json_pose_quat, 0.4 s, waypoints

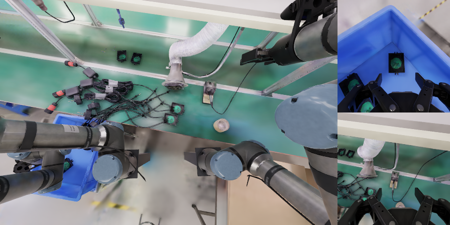R 370 -321 433, 48 0 -88, 0 -100 0, 88. L 11 713 -39, -25 28 -93, 75 67 0, 88. Camera 72 2 769, 31 -2 -95, -3 -100 2
{"right": {"position": [0.370, -0.321, 0.433], "rotation": [0.000, -0.969, 0.002, -0.245], "gripper": 0.088}, "left": {"position": [0.011, 0.713, -0.039], "rotation": [0.175, -0.401, -0.896, -0.077], "gripper": 0.088}}

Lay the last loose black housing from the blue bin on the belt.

{"left": {"position": [0.007, 0.717, -0.063], "rotation": [0.176, -0.399, -0.896, -0.078]}}
